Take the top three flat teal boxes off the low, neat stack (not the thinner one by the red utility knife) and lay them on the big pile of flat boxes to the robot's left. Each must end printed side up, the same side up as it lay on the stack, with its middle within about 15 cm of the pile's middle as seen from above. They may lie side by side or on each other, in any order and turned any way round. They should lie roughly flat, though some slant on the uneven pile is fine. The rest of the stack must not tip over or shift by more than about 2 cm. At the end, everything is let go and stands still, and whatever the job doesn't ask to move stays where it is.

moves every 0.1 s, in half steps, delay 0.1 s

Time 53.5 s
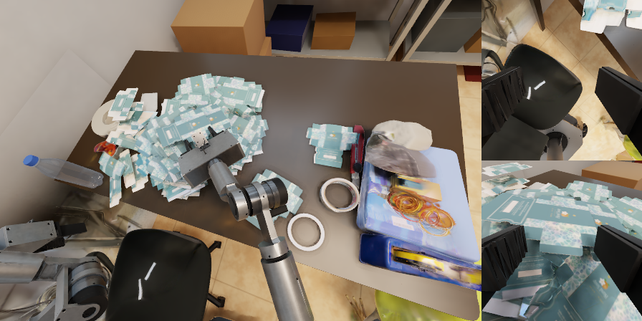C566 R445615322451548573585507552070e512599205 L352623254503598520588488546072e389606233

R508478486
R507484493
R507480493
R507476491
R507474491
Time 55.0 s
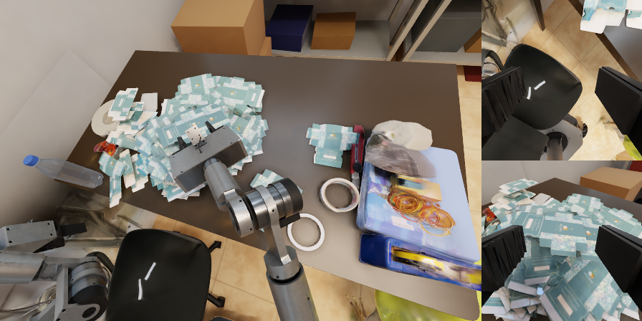C566 R448602316451549573585507552070e513600205 L352623254503598520588488546072e389606233

hold
hold
hold
hold
hold
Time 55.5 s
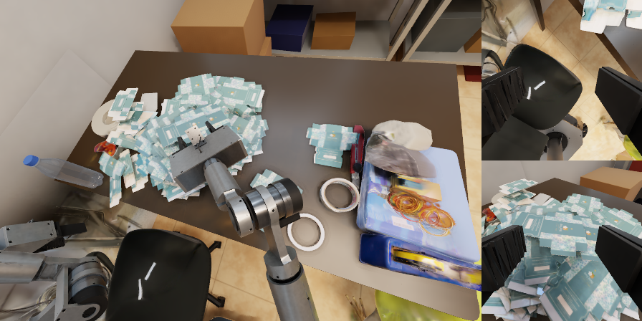C566 R448602316451549573585507552070e513600205 L352623254503598520588488546072e389606233

hold
hold
hold
hold
hold
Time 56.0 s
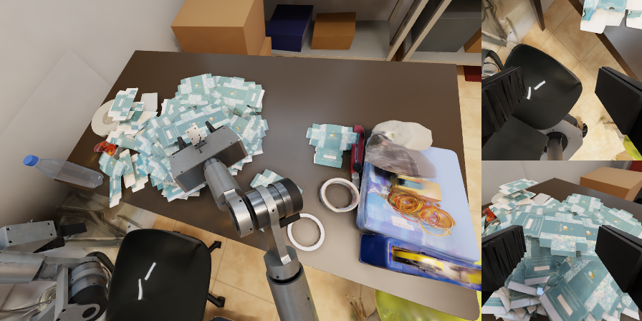C566 R448602316451549573585507552070e513600205 L352623254503598520588488546072e389606233

done
